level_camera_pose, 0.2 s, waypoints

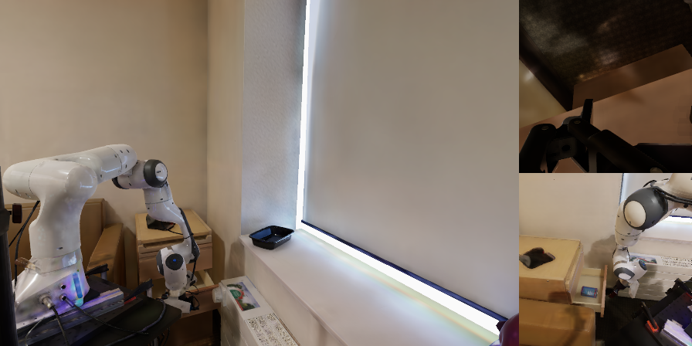R -365 795 1149, -10 91 41, -100 -8 -5, 86. Camera 518, 0 12 99, 100 -2 0
R409699537490591541400492495086

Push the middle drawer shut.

R409700538490590542401491496086
